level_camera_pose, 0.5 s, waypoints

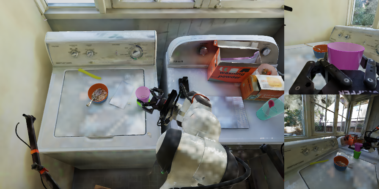R 5 947 482, -88 2 48, 48 -3 88, 71. Camera 1090, 1 89 45, 100 -1 0
R501737370412502548548497588071

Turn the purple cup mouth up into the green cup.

R502734369412499547547499588031
